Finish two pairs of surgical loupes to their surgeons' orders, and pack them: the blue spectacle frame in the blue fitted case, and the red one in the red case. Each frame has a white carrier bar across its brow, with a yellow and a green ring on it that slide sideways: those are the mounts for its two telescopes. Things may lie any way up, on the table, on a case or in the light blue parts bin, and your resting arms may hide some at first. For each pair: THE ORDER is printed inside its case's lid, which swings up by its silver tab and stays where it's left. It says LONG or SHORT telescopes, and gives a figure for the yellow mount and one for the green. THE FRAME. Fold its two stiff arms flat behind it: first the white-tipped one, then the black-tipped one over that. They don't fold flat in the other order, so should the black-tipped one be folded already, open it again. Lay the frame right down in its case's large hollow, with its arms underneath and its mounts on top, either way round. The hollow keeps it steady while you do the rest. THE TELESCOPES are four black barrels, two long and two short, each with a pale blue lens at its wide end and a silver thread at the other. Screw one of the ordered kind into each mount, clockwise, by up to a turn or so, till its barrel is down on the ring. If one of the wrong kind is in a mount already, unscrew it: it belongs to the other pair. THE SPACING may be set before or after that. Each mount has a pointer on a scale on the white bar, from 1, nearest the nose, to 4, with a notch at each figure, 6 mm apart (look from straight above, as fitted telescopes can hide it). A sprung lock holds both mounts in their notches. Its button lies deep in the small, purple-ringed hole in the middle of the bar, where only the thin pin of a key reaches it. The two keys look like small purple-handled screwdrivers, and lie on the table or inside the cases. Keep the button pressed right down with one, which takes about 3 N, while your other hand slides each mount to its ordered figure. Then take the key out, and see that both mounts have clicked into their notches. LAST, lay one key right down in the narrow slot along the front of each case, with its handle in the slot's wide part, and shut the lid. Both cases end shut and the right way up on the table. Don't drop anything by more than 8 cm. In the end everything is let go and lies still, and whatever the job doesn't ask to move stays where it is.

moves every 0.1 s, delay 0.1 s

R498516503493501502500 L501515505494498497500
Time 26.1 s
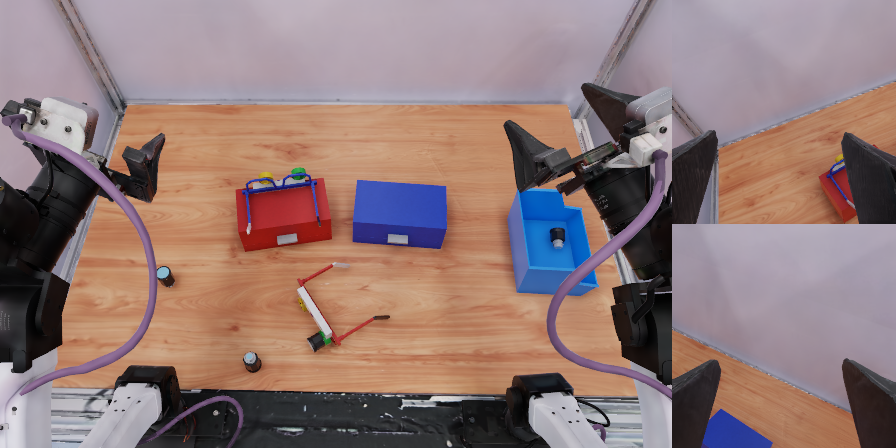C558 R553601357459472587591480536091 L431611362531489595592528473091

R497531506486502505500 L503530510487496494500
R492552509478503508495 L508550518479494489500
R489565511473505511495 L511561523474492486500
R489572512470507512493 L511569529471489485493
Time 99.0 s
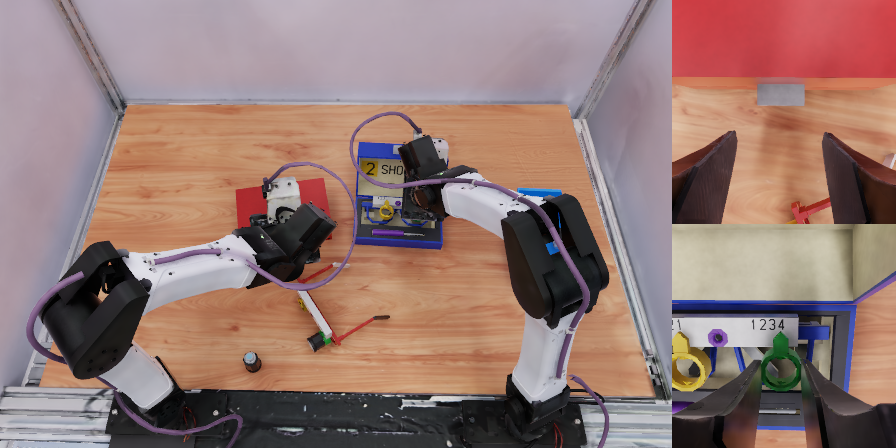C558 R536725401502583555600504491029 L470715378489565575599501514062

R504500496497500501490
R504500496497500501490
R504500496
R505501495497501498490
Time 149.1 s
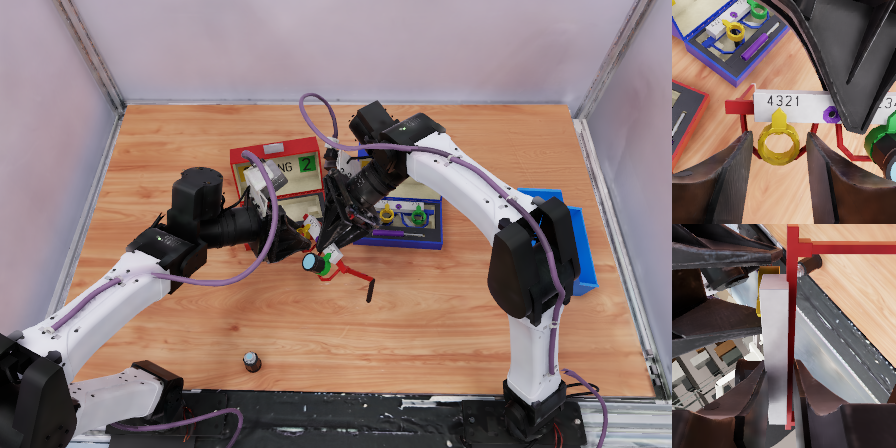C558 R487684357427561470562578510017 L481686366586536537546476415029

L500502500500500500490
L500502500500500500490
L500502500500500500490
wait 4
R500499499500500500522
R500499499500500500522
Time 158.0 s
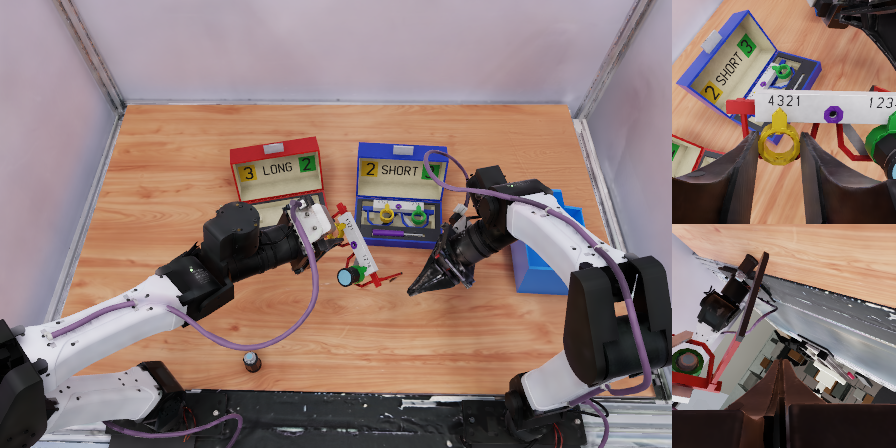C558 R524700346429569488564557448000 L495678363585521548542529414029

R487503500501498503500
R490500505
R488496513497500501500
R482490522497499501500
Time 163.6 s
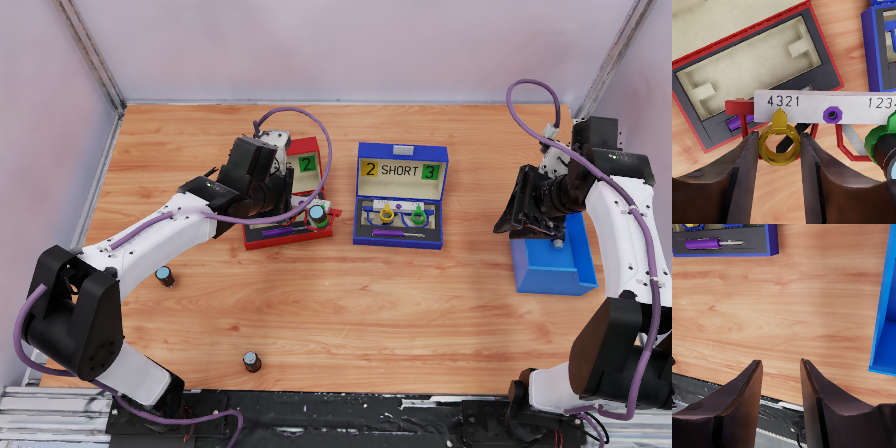C558 R575691371476587543594532488033 L464706395515579560599489489029

R582510505508496463510 L465531534487463503490
R582511504505497463507 L478530537495474500490
R574523511503498466508 L488527525500485499490
R566536517501498470500 L495522517502492499490
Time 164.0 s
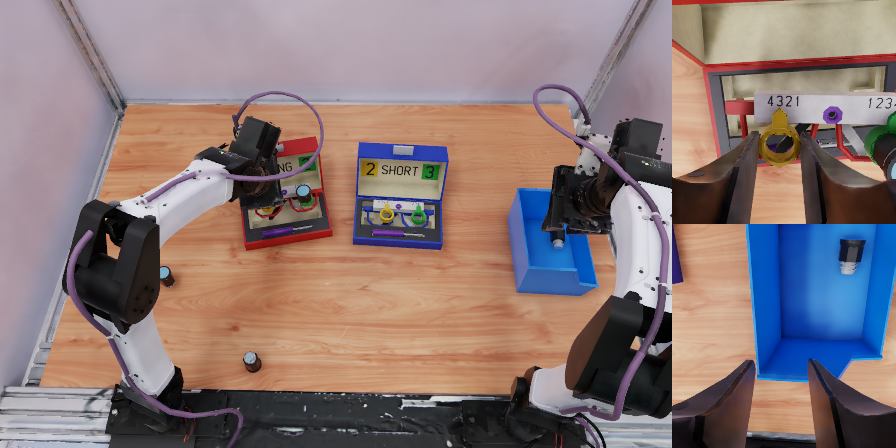C558 R595692372499588548599506491042 L458716403500585553599492514029

R547552526500498479500 L496510508502495499490
R531561532500498486500 L493506500500496501490
R519553532502499491500 L491507496498497502490
R512542530504500494500 L491507495498497502490
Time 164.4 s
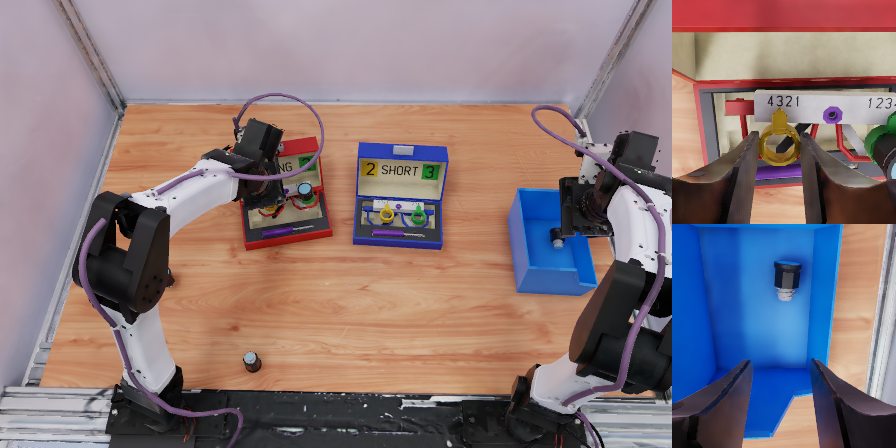C558 R606711379508589544600494494044 L459717405500583555598489515029

R507524518503500496500 L491507495498497502490
R502513506501500497500 L491507495498497502490
R499507499 L491507495498497502490
R497506496 L491507495498497503490
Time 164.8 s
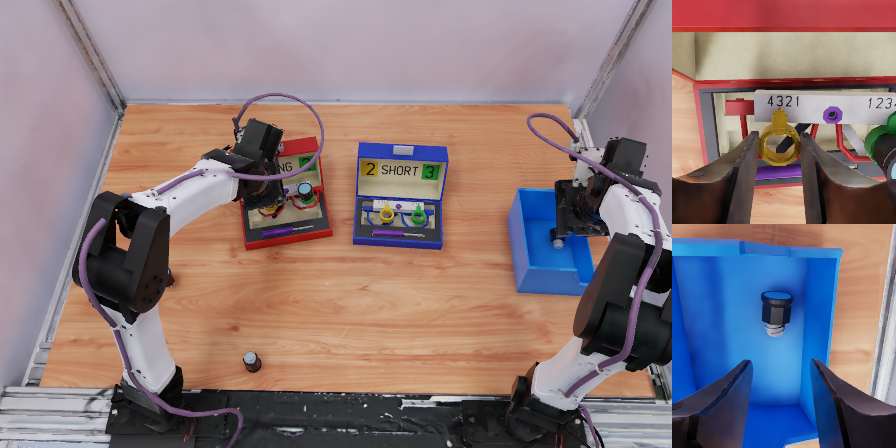C558 R607715383509588546600493494044 L459718405500584555598490516029

R497506496 L491506496498497502490
R497506496 L493504497499498502490
R497506496 L495502498
R497506496 L498501498
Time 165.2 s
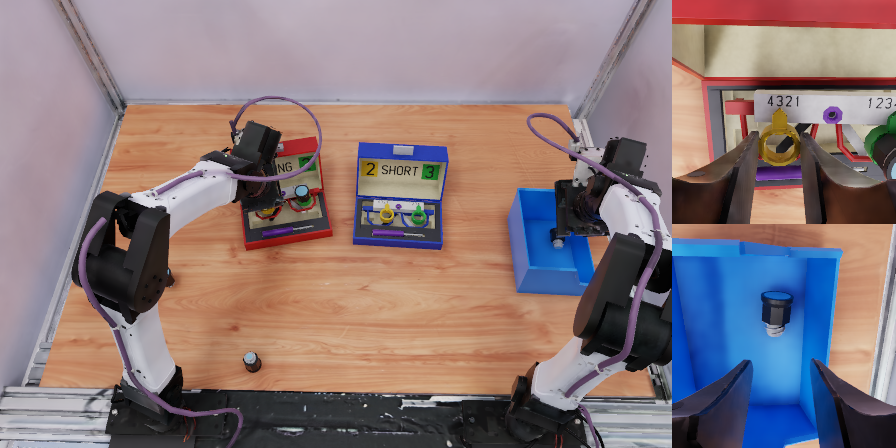C558 R607715383509588546600492494044 L457719404498584554598491518029

R498505496
R500502498
R501498500
R501497501
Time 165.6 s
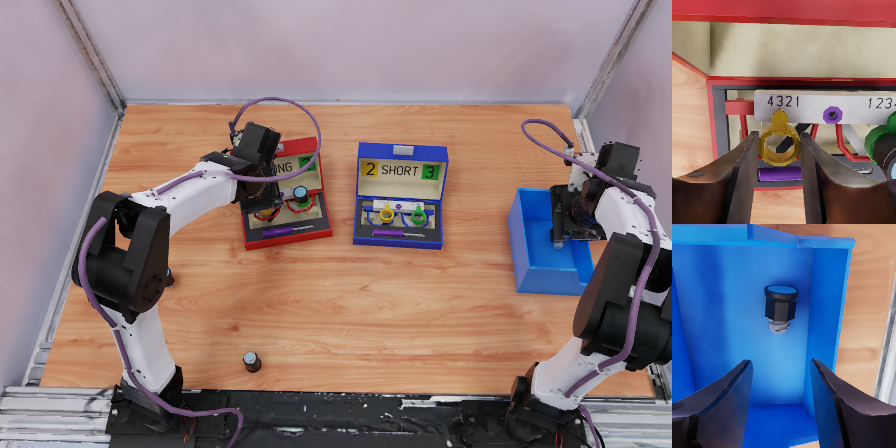C558 R607717381510589544599491495044 L457719404497584554598492518029

R500497501
R500497501
R500498500
hold
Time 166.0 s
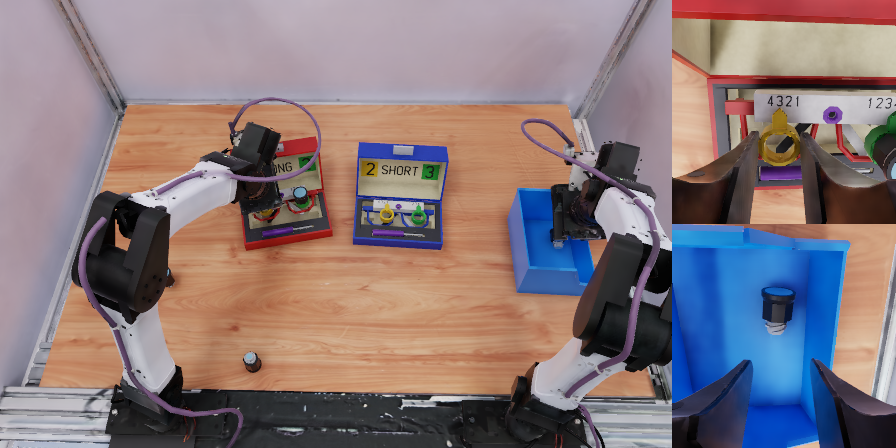C558 R607716382511589545599490494044 L456719404497584554598492518029

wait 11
L502501501
L504502502500501500490
L504504502
L503506502499501500490
L503508502
L504509502498501501490
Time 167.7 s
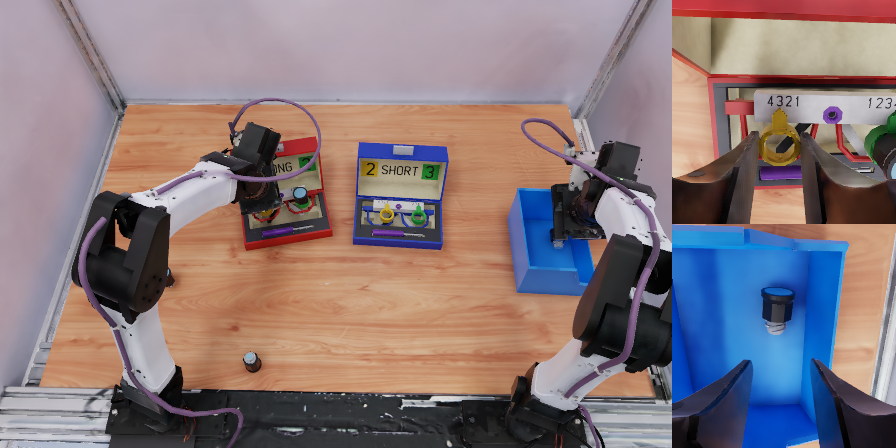C558 R607716382511588545599490494044 L456720404497585553598492518029

L504508502
L504506503
L503503502
L503503502
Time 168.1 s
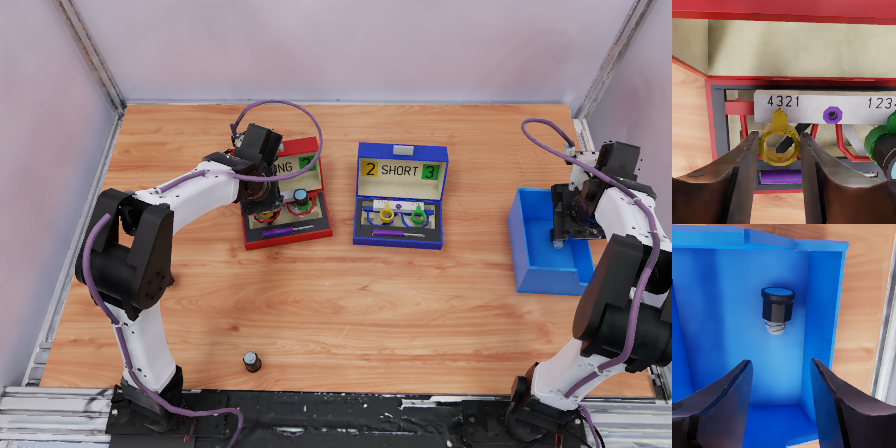C558 R607716382511588545599490494044 L457721404496585552598493518029

L503503501
L503503501
L503503501
L503502500
L502501500
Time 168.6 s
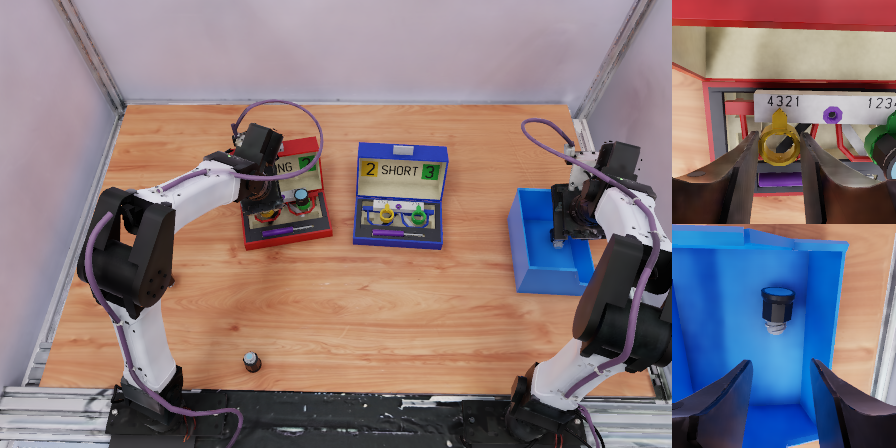C558 R607716382511588545599490494044 L457722404496585552598493518029

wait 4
L500501499
L500502497
L501502497
L500502497
L500503497499500500490
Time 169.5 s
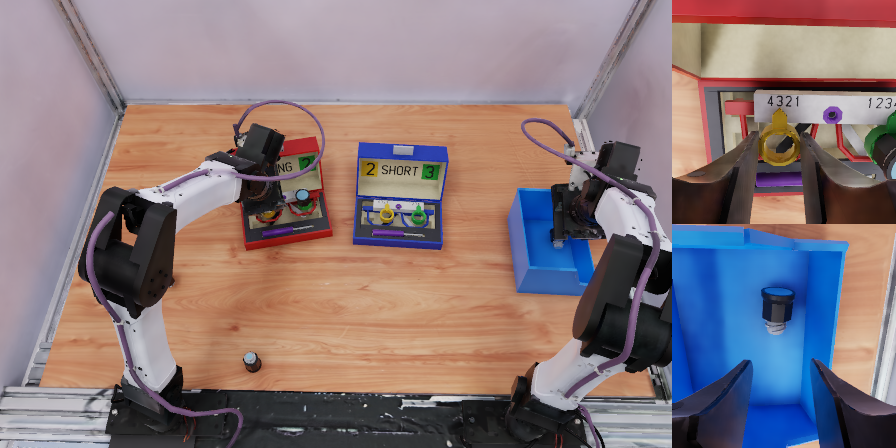C558 R607716382511588545599490494044 L458722404497585552598493518029

L499505496
L499505496
L499505496
L499505496
L499505496
L497505497
L495506497498499501490
L494506497
L494505497
L494505497
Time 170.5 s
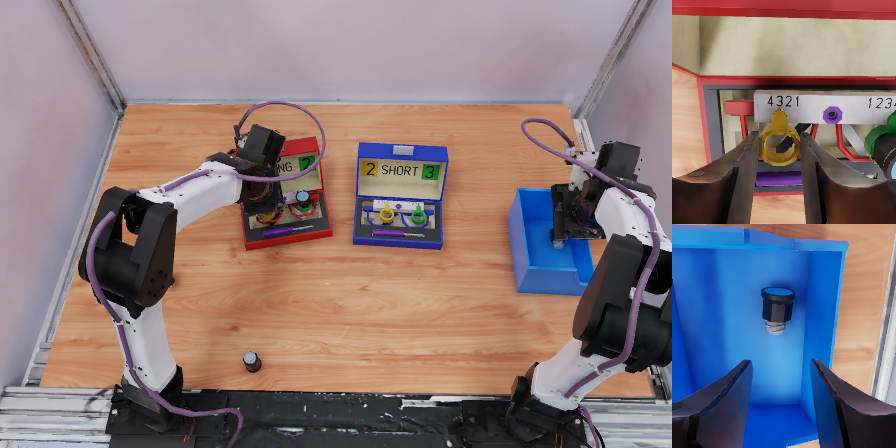C558 R607716382511589545599490494044 L457723403496586551598494518029

L494505497
L494505498499499503490
L494506498500499505490
L495506498500499506490
L495507499500499507490
L497506500501499507490
L498505500501500507490
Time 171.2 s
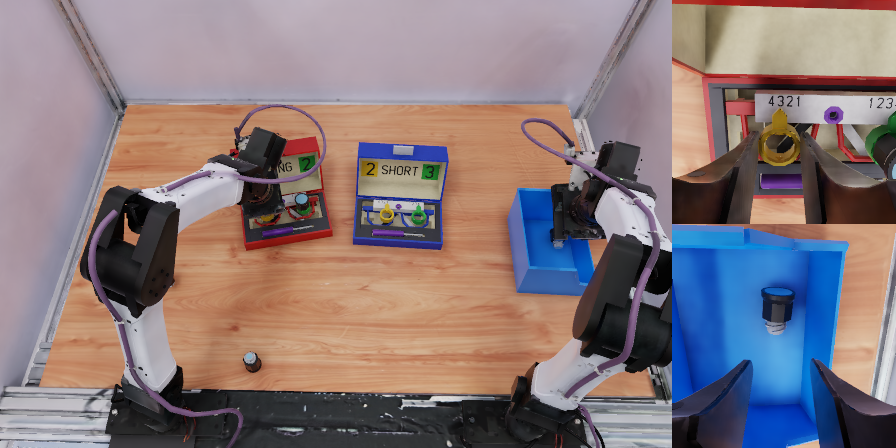C558 R607716382511589545599490494044 L457725403492586551598498518029

L499503500501500504490
L501502500500501502490
hold
hold
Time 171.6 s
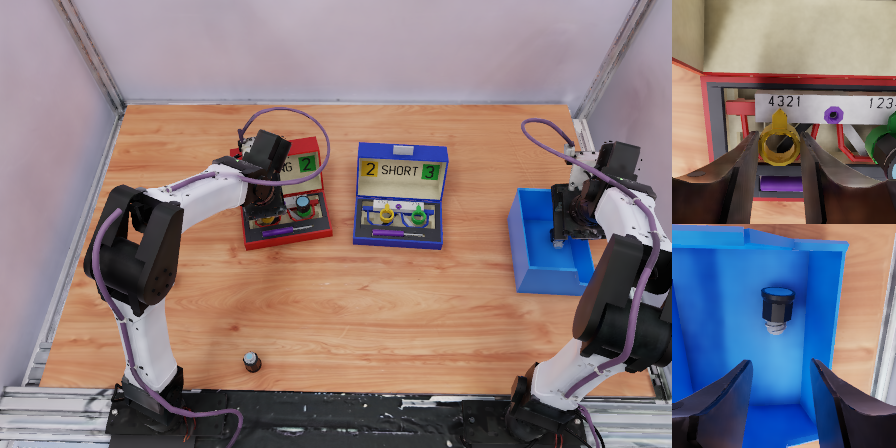C558 R607716382511589545599490494044 L457725403491585551598500518029

hold
hold
hold
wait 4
L500501500500500500517
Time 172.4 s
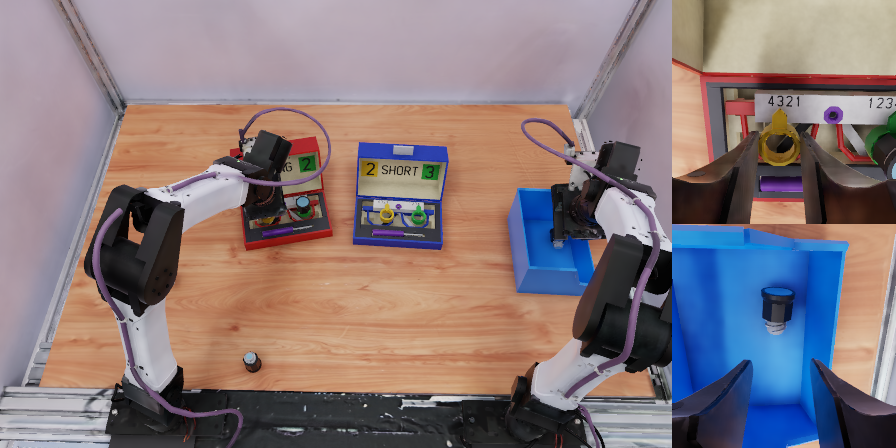C558 R607716382511589545599490494044 L457725403491585551598500518029

L500501500500500500517
L500501500500500500515
L500497500
L500497500
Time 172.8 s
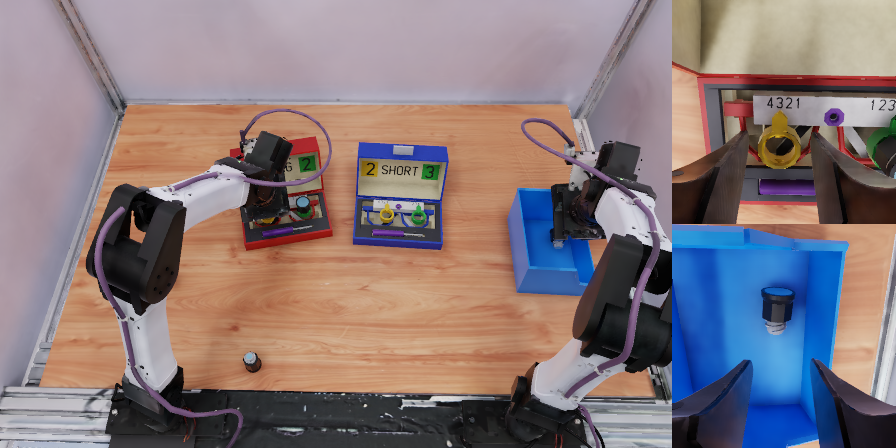C558 R607716382511589545599490494044 L457726402490586551598501517045

L500497500
L500497500
L498489492498500501500
L496481485497500502500
L496472482497500502500
L496463481
L499464491501499500500
L500471499503498498500
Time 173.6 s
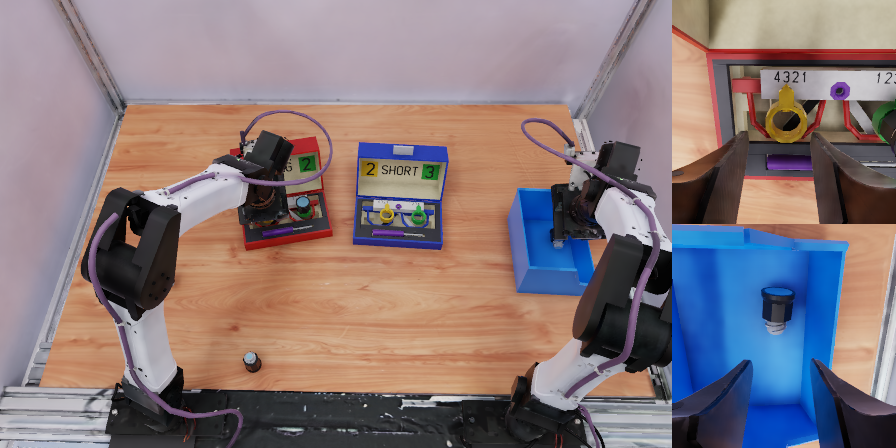C558 R607716382511589545599490494044 L457720399490587549599503516045

L501480503504498498500
L500488502503498499500
L499488501502498499500
L499488501502498499500
L500488501502498499500
L500488501502498499500
L500488501502498499500
L500488501502498499500
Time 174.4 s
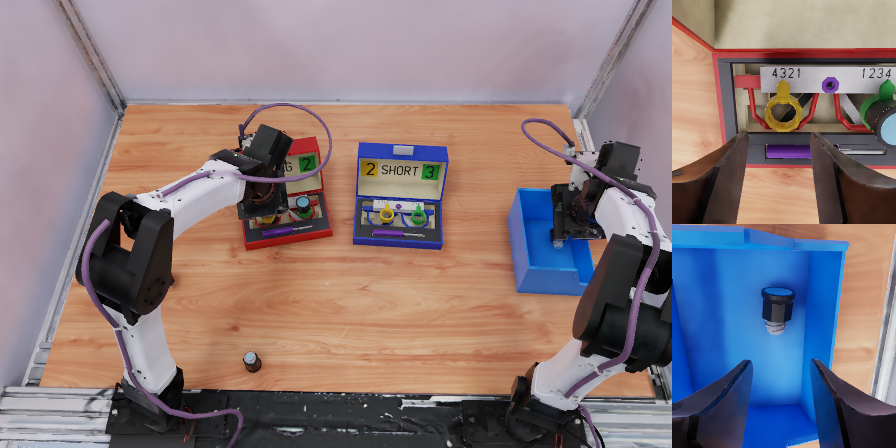C558 R607716382511589545599490494044 L457718399490586549599502516045

L499490501502498499500
L499493501
L499497500
hold
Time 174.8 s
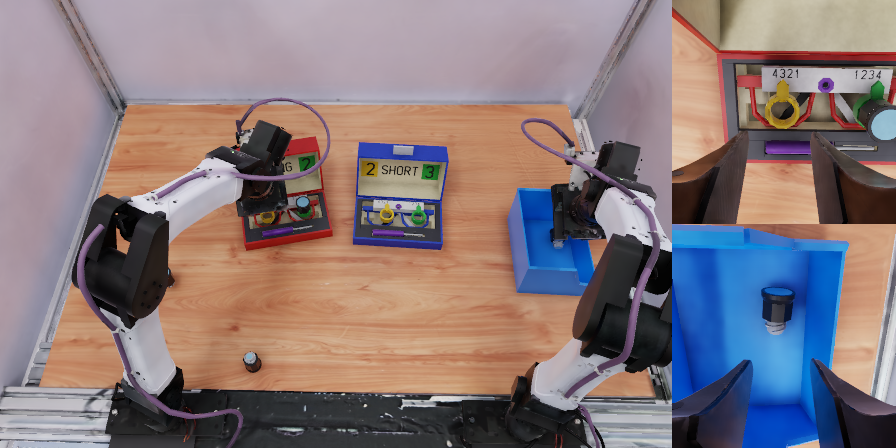C558 R607716382511589545599490494044 L457715400490585551598501517045

L500502499
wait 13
R501504507504502503500
R502508514509504506500
R502513517510505508496
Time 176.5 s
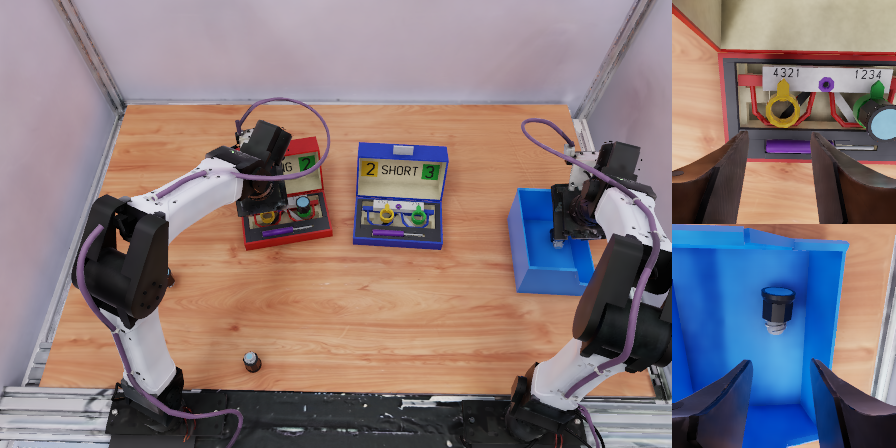C558 R607718382510588547599492493044 L457715399490586551598501518045

R502515518510506509500
R502512518509505508500
R502509517508504505500
R502507515506502502500
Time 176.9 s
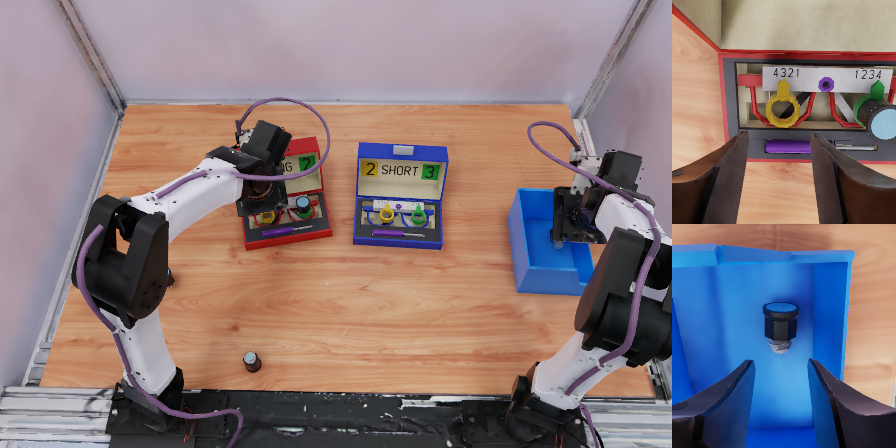C558 R607722384507586550599499488040 L457715399490586551598501518045

R503507514505502500500
R501507508502501501500
R500506503500501501500
R499505500499501502500
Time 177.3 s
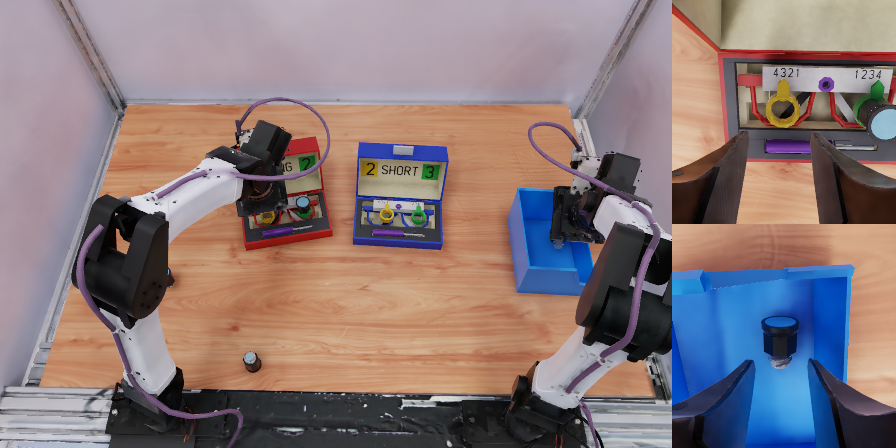C558 R607724386507586551599499487040 L457715399490586551598501518045

R498503500
R498503500
R498503500
R499503500
R499503500
R499503500
R498502500
hold
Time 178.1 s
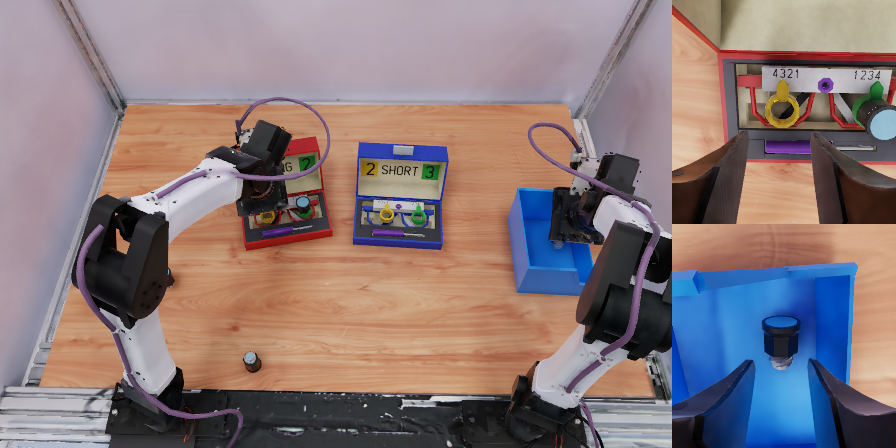C558 R607724386507586551599500486040 L457715399490585551598501518045

hold
hold
hold
R499500496496499502500
R499500492492499504500
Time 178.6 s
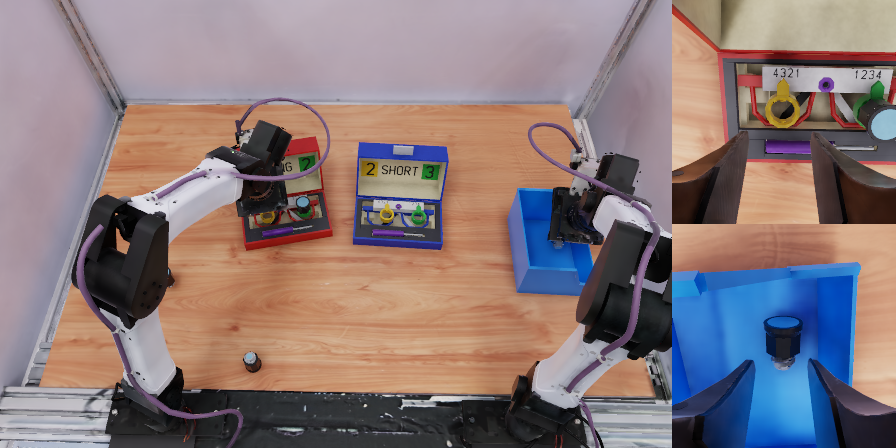C558 R607725386506586551599501486040 L457715399490585551598501518045

R502498496494499503500
R507492505499500500500
R510492515505500497500
R509494521507499495500
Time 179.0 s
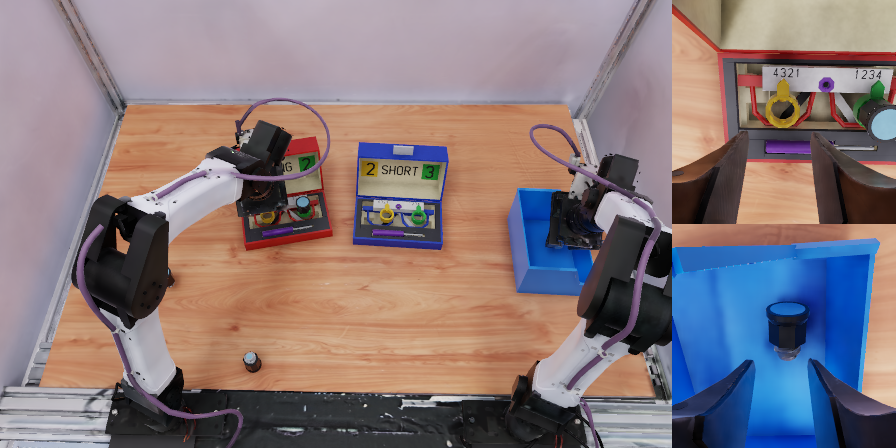C558 R606727383503589545599504486040 L457715399490585551598501518045

R509495523508499495500
R509497523507499495500
R509498521506500496500
R507499519505500496500
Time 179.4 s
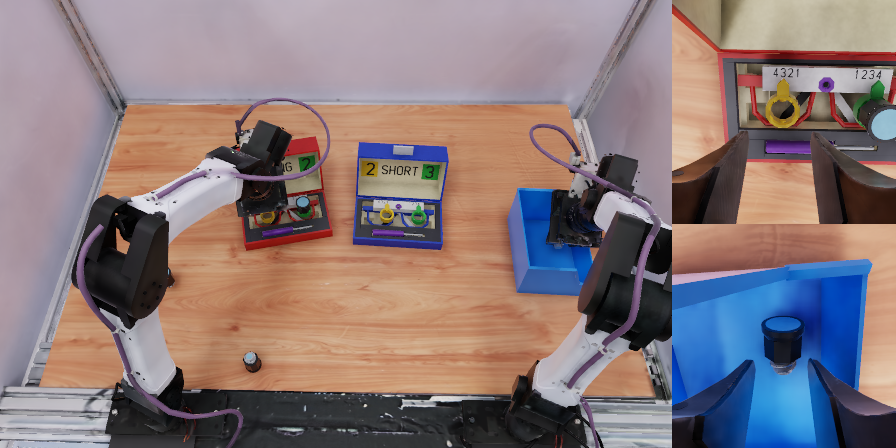C558 R607729386504588547599503486040 L457715399490585551598501518045

R506499515504499497500
R504498513502499497500
R503498511501499498500
R503498510
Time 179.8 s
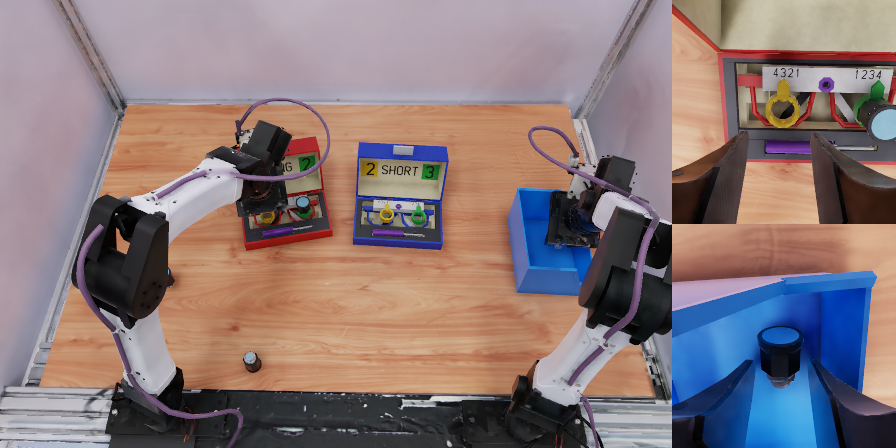C558 R607731386503589546599504486040 L457715399490585551598501518045

R503495511
R503492511502499498500
R503492511502499498500
R503492511502499498500
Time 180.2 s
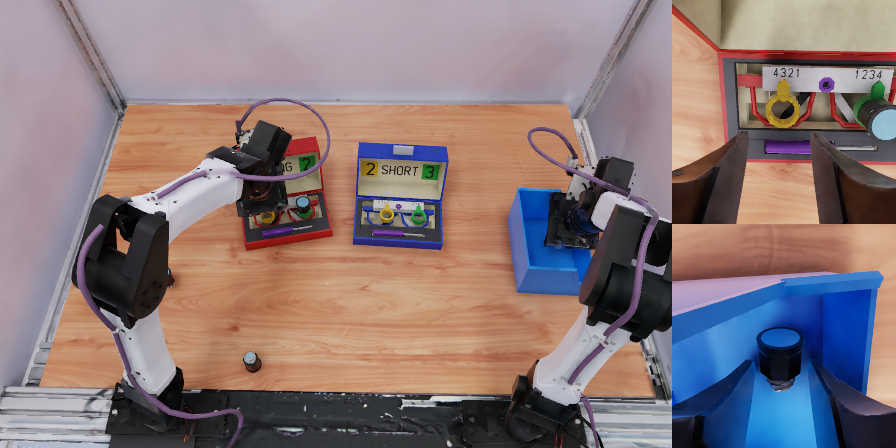C558 R608731387503589546599504486040 L457716399490586551598501518045

R502493509502499498472
R501495505501499498472
R500498502500500498480
R501499500500500499488
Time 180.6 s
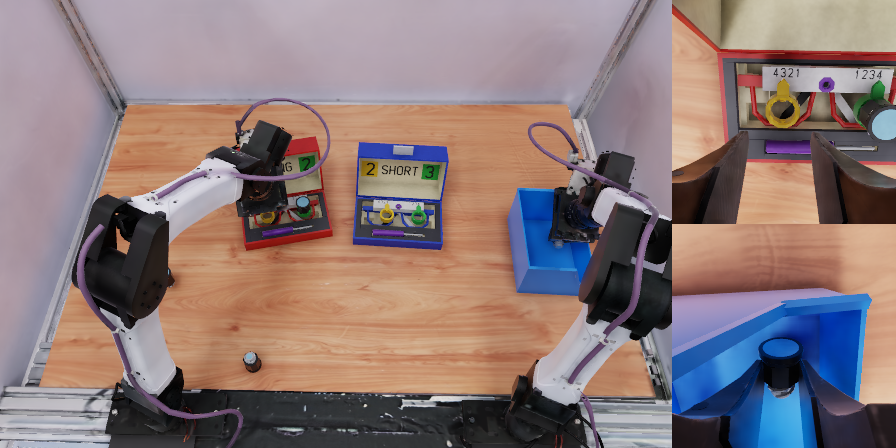C558 R607730389503588547599503487025 L457716399490586551598501518045

R501499500500500499488
R502499500500500500488
hold
hold
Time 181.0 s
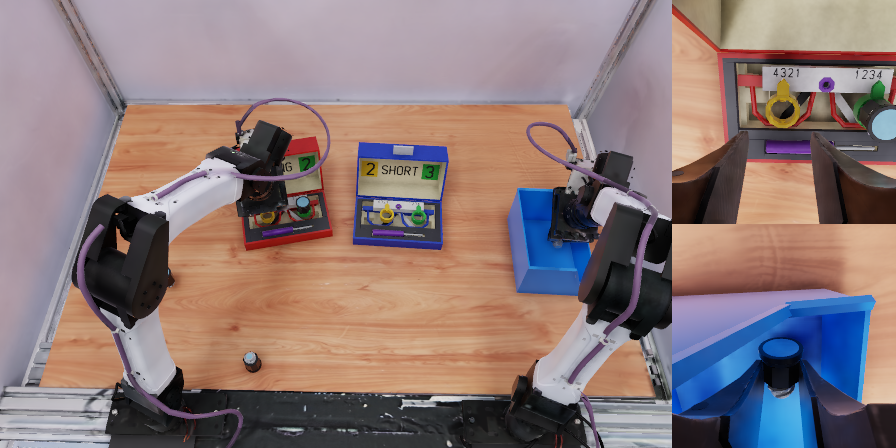C558 R607730389504588547599503487026 L457716399490586551598501518045

hold
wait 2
R499490492498501500490
R497480484497501501490
R496461480497501501490
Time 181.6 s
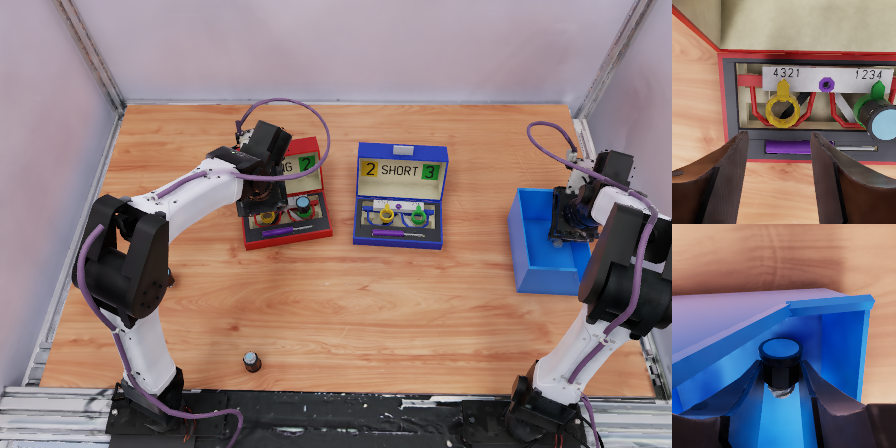C558 R606729387502590544599504487026 L457716399490586551598501518045

R496443480
R494430483502499500490
R491429481501497500490
R471442476499486501490
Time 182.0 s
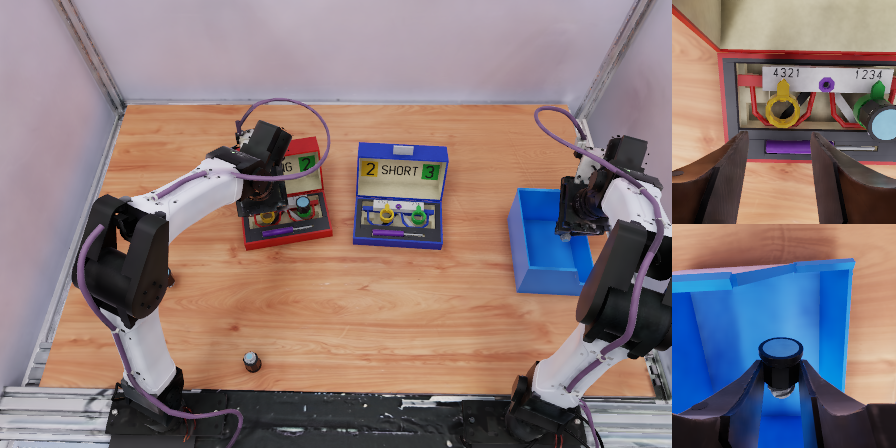C558 R606709385504588547599502488026 L457716399490586551598501518045

R452453472497474502490
R435464470497462503490
R423466472497454503490
R420473473500450502490
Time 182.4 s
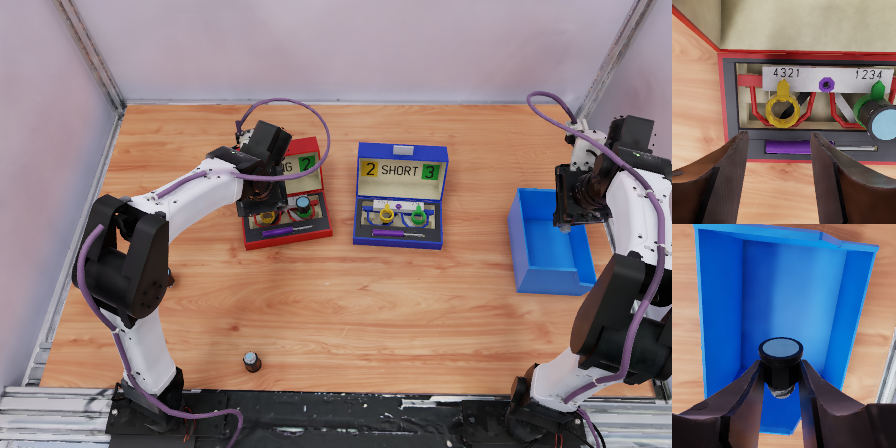C558 R590697379489589544598503520025 L457716399490586551598501518045

R420479472501448502490
R422496480506448501490
R425509489510449501490
R431530489510453502490
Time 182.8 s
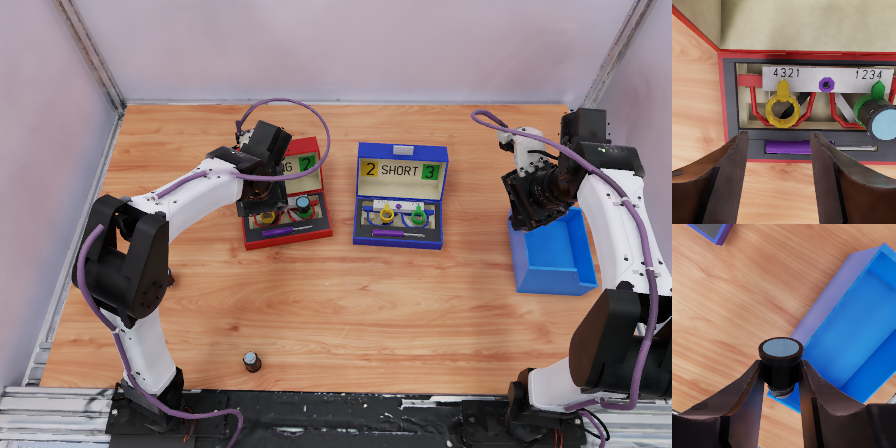C558 R570693375471588539580500560026 L457716399490586551598501518045

R435545487508457503490
R439552487508460503490
R440551490509461504490
R442547493510464505490
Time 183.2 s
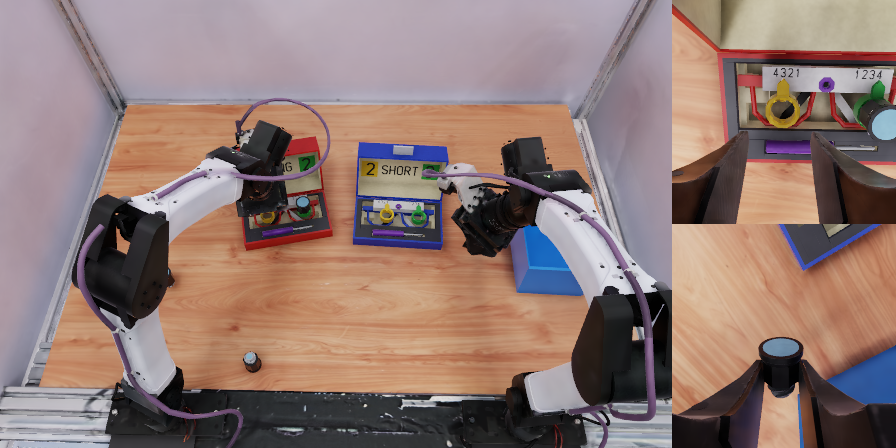C558 R550710369456587524546498589026 L457716399490586551598501518045

R445546494509466506490
R461541497507476505490
R475535499506484504490
R488523497503491503490
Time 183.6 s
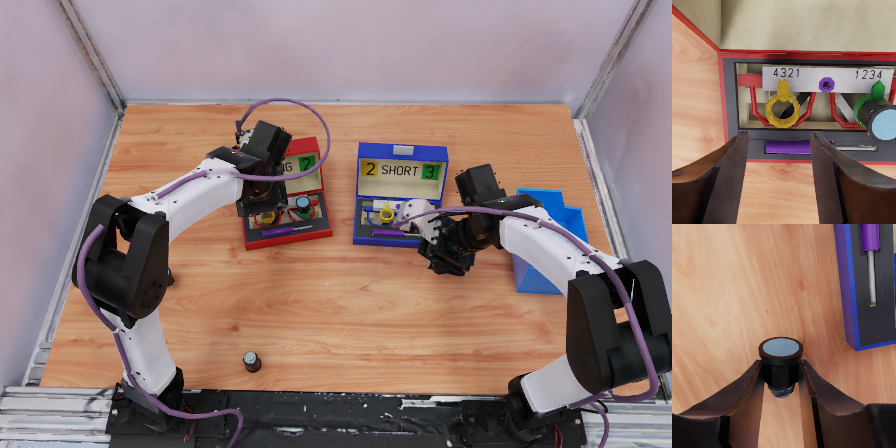C558 R540722368451585517526495597026 L457716399490586551598501518045

R494514493500494502490
R495509491499496502490
R495507489498496502490
R495507489498497502490
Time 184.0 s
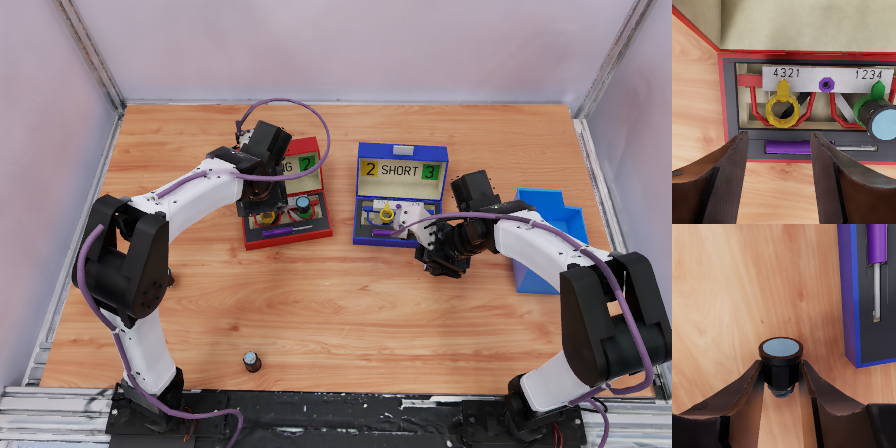C558 R540723369451585518524493597026 L457716399490586551598501518045

R495507489497497502490
R495507489497497502490
R495507489497497502490
R496507490498497502490
R497504493498498502490
R498501497
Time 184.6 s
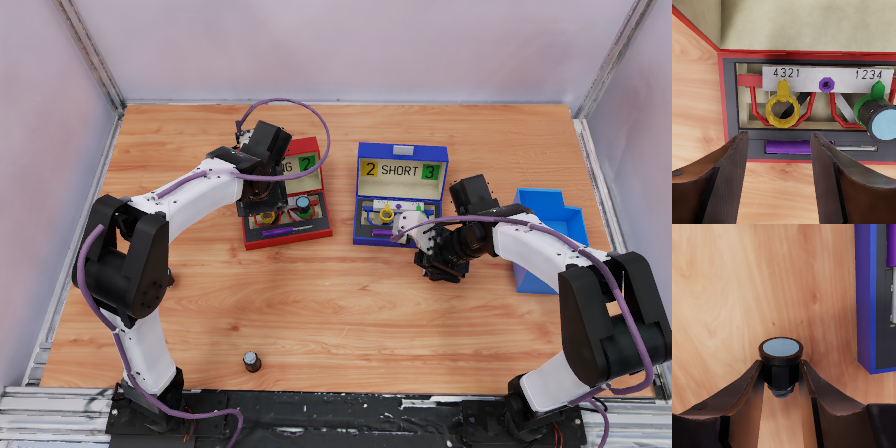C558 R539725366449585515521496598026 L457716399490586551598501518045

R498499501
hold
hold
hold
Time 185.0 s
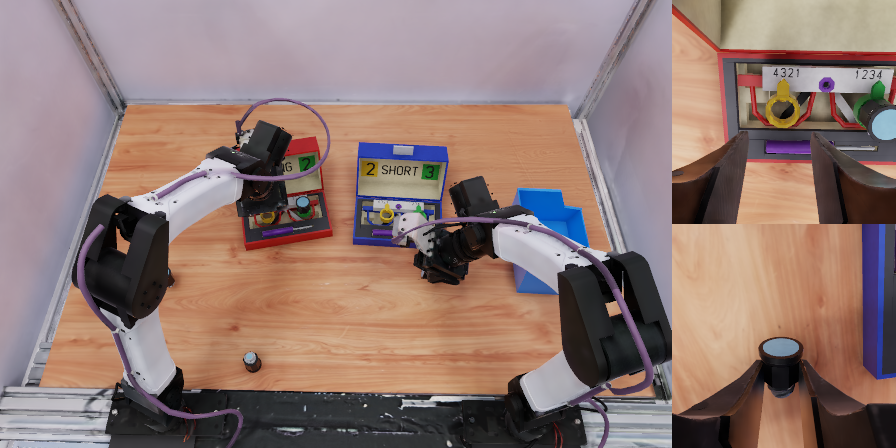C558 R538725366448584515521496598026 L457716399490586551598501518045

hold
R500503501499500499490
R500506501498500499490
R500506501
R500505502498500499490
R500505503498500499490
R500504503
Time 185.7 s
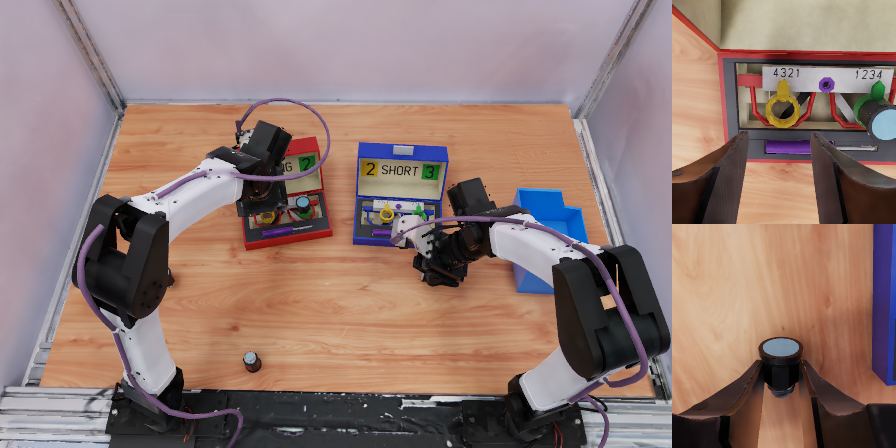C558 R539728365449585511521499598026 L457716399490586551598501518045

R500504504498500499490
R499502505499500499490
R499501506
R499498507
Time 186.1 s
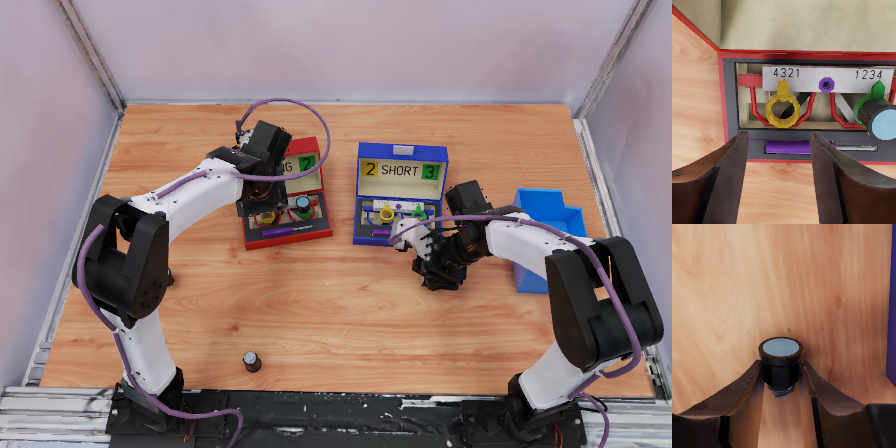C558 R539731365450586508521502598026 L457716399490586551598501518045

R499498506
R499498506
R499498506
R499498506
R500498505
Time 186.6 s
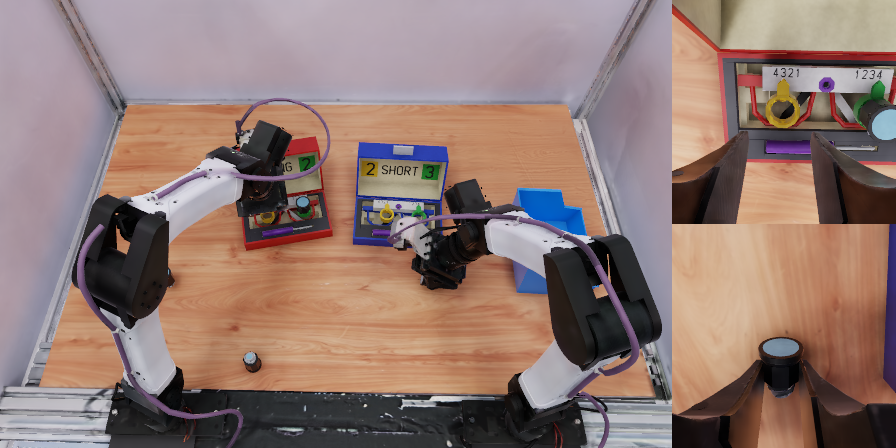C558 R538731365450586508521502598026 L457716399490586551598501518045

R500498503
R501498502
R501498502
R501498501
R501498501
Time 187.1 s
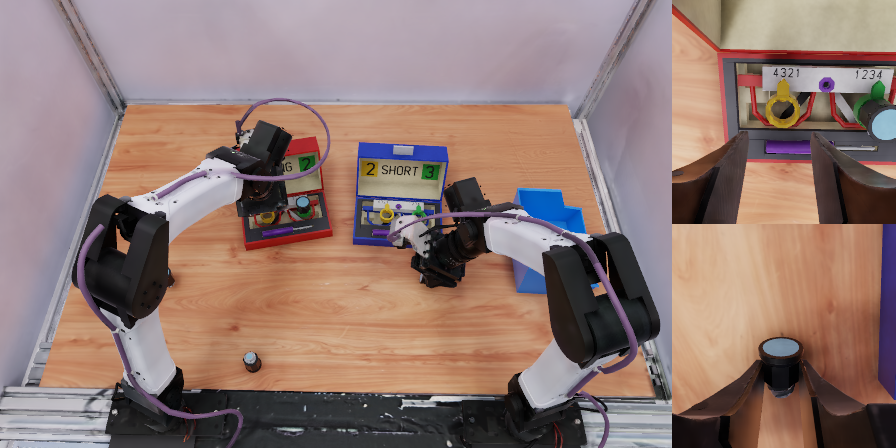C558 R538730366450586509520502598026 L457716399490586551598501518045

hold
hold
hold
hold
hold
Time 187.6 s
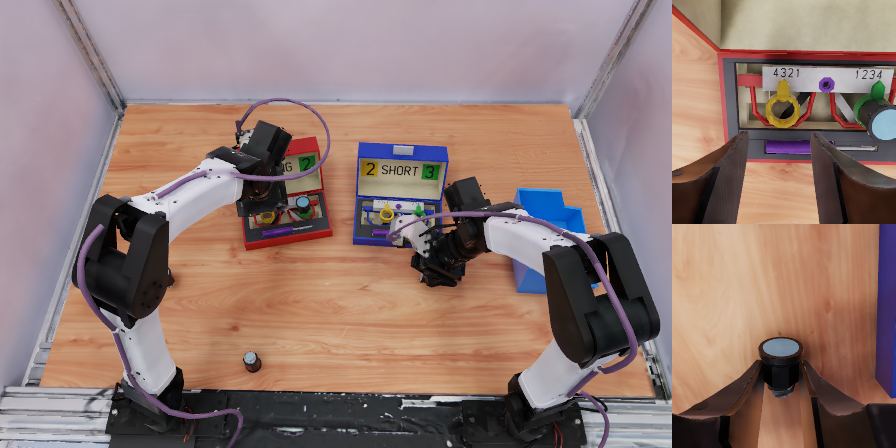C558 R538730366450586509521502598026 L457716399490586551598501518045

R500499499500500500515
R500499499500500500515
R500499499500500500513
hold
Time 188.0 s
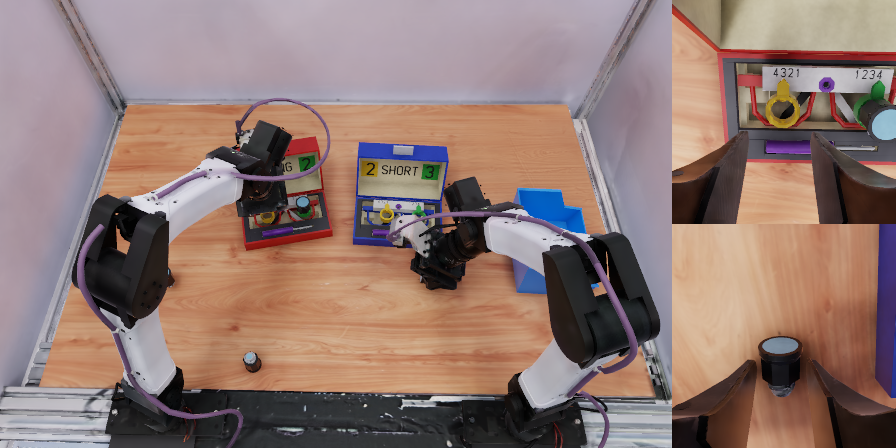C558 R538730366450586509521502598040 L457716399490586551598501518045

hold
hold
hold
R503492496498501499500
R507485491496501499500
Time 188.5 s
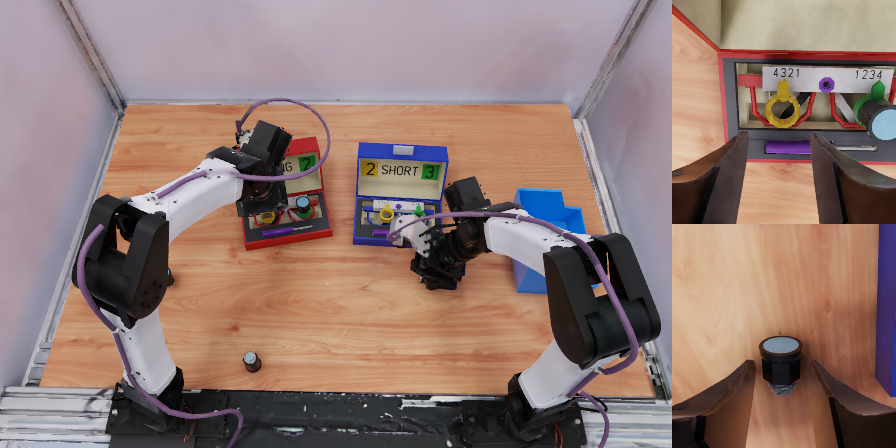C558 R539730366450586509521502598040 L457716399490586551598501518045

R508477492496501499500
R508473494497501500500
R507478495494501493500
R506485495491501486500
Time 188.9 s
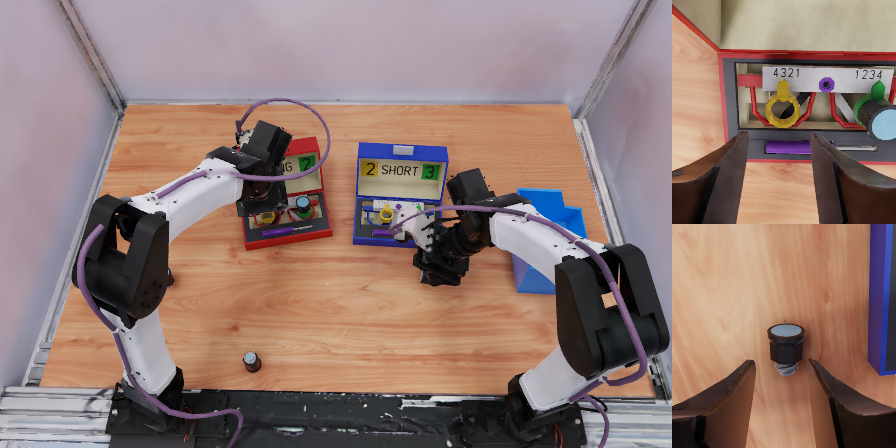C558 R539721365451587509520502598040 L457716399490586551598501518045

R503487496488502478507
R500490493485502472507
R501496490483504465508
R504499489484505460500
